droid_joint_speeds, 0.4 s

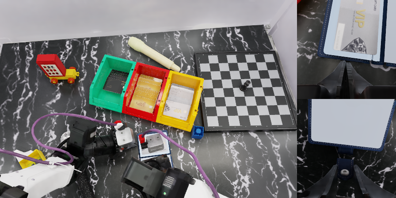R joints 61 96 63 -43 15 48, 175 -37 53, 33 5 -94, 19 -98 2, 20. L joints -27 107 39 29 46 28, 298 34 19, 16 -89 -43, -98 -19 2, 0. Camera 133 -8 753, 40 -2 -91, -7 -100 -1

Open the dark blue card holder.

[-0.01, -0.02, -0.02, 0.01, -0.01, -0.02, 0.88, 0.00, -0.01, 0.00, 0.00, 0.01, 0.00, 1.00]
